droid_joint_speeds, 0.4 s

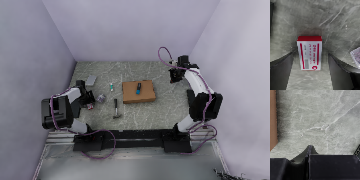R joints -1 95 81 -50 -6 -12, 371 -301 161, 45 11 -89, 22 -98 -1, 0. L joints 10 89 44 -33 -4 -14, 245 350 17, 20 9 -98, 42 -91 0, 66. Camera -124 5 855, 52 -3 -86, -2 -100 2

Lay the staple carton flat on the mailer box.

[0.00, 0.00, 0.00, 0.00, 0.00, 0.00, 1.00, 0.00, 0.00, 0.00, 0.00, 0.00, 0.00, 0.48]
